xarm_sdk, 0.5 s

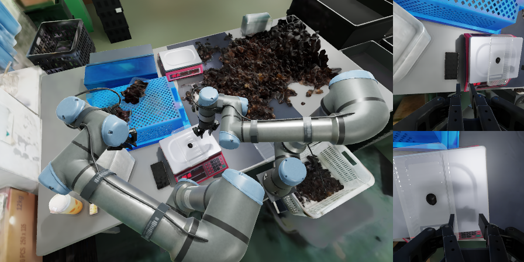R 337 -12 205, 0 0 -100, 0 -100 0, 42. L 326 332 361, 3 -26 -97, 10 -96 26, 16. Camera -90 207 1055, 47 -19 -86, -37 -93 0
right.set_servo_cartesian([336.6, -12.0, 204.9, 180.0, 0.2, 0.1])
right.set_gripper_position(403)
left.set_servo_cartesian([325.7, 332.0, 360.9, 164.9, -0.1, 5.8])
left.set_gripper_position(157)

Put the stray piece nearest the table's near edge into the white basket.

right.set_servo_cartesian([301.6, -188.8, 202.9, 180.0, 0.2, 0.1])
right.set_gripper_position(404)
left.set_servo_cartesian([325.7, 332.0, 360.9, 165.0, -0.2, 5.8])
left.set_gripper_position(153)
